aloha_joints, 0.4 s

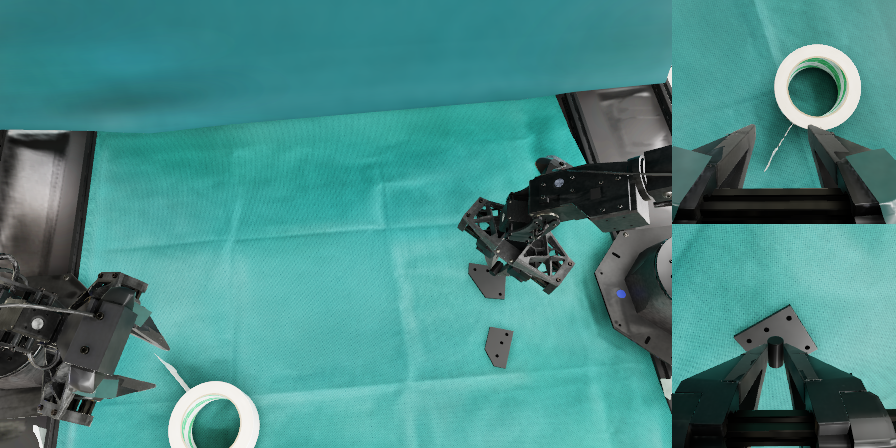R joints -16 -4 49 1 46 122, 59 -221 42, 0 0 -100, -72 -69 0, 10. L joints -19 -45 57 0 44 0, -74 239 173, -17 -53 -83, -95 31 0, 37. Camera -195 28 780, 42 -1 -91, -8 -100 -2
[-0.326, -0.782, 0.993, 0.001, 0.761, -0.007, 0.55, -0.283, -0.072, 0.847, 0.013, 0.797, 2.123, 0.15]

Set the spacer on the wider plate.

[-0.326, -0.782, 0.993, 0.001, 0.761, -0.007, 0.56, -0.256, -0.019, 0.847, 0.013, 0.743, 2.150, 0.00]
